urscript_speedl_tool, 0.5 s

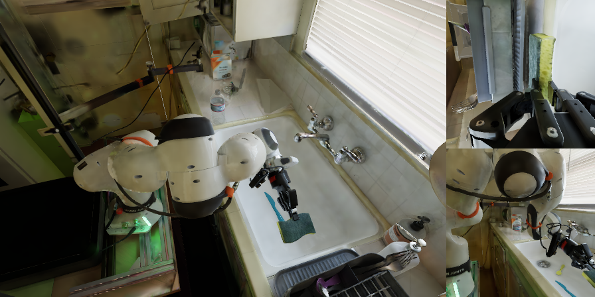R 247 758 368, 28 31 -91, -10 95 30, 12. Camera 1008, 0 74 67, 100 0 0

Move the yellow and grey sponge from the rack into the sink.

speedl(in_tool([-0.011, 0.079, -0.025, -0.24, 0.00, 0.00]), a=5)
rq_move(255)
